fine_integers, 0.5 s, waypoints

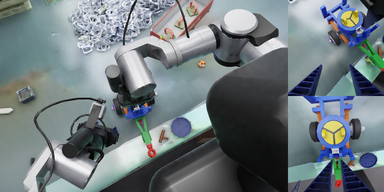R 327 50 152, 8 -1 -100, -20 -98 -1, 21. L 313 185 153, 40 -41 -82, -71 -71 0, 65. Camera 92 151 918, 31 -17 -94, -48 -88 0
32732,5046,15223,-31210,3235,-1218,2056,31265,18461,15256,25834,-10667,8118,6477

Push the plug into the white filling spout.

27660,2210,16591,-29750,7234,127,2390,31262,18445,15272,25827,-10655,8118,6478
